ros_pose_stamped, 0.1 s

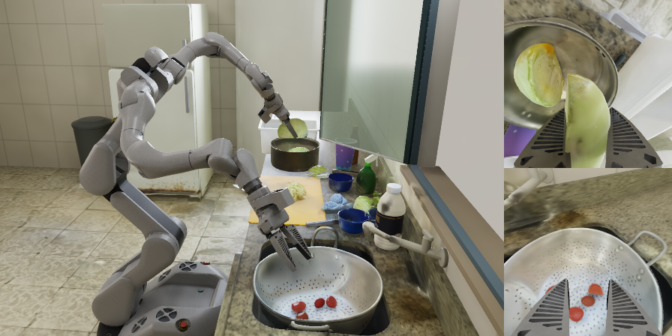R 621 -639 228, 57 -36 -74, -53 -85 1, 69. L 567 429 316, 44 38 -81, -47 87 16, 73. Camera 604 -1763 920, -10 93 -34, 99 11 0
right_pose: {position: {x: 0.6207, y: -0.6390, z: 0.2277}, orientation: {x: 0.897, y: -0.254, z: 0.347, w: 0.101}}
right_gripper: {position: 0.0689}
left_pose: {position: {x: 0.5674, y: 0.4293, z: 0.3159}, orientation: {x: -0.209, y: 0.929, z: 0.146, w: 0.268}}
left_gripper: {position: 0.0735}

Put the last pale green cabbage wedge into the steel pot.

right_pose: {position: {x: 0.6205, y: -0.6387, z: 0.2275}, orientation: {x: 0.897, y: -0.254, z: 0.347, w: 0.101}}
right_gripper: {position: 0.0700}
left_pose: {position: {x: 0.5643, y: 0.4269, z: 0.2803}, orientation: {x: -0.210, y: 0.930, z: 0.146, w: 0.265}}
left_gripper: {position: 0.0342}
